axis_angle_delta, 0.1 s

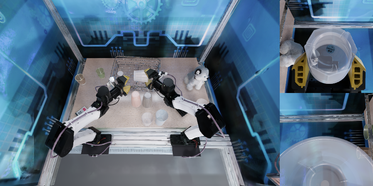R 359 -29 270, 71 71 1, 0 1 -100, 82. L 303 80 267, 71 -71 -1, 1 -1 100, 93. Camera -170 1 957, 50 1 -87, 1 -100 0

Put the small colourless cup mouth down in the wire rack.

right gripper: 7.2
left position: 0.4 -0.4 0.3; rotation: -0.15 -0.98 0.14 0.5; gripper: 9.3
